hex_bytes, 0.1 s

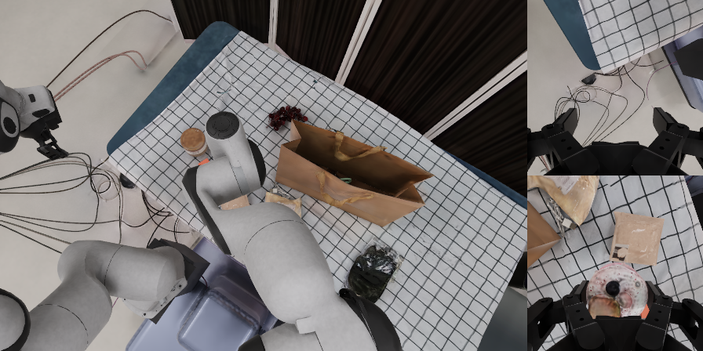R -86 923 278, -1 100 0, -89 -1 -45, 63. L -558 810 331, 0 100 1, 45 1 -89, 85. Camera 1079, 0 96 28, 100 0 0

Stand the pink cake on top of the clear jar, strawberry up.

75384A80D800800800BAF77C7E57A9800800800000
